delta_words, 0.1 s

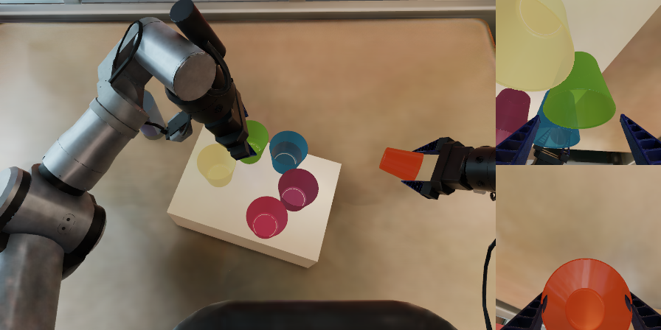R 400 794 317, -36 86 35, -39 20 -90, 78. L 0 631 325, 33 94 6, -19 0 98, 88. Camera 850, 0 93 38, 100 0 0

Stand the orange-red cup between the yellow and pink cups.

R right 2 up 13 away 1 tipaway 0 close 41 L left 3 up 16 tipaway 0 open 1
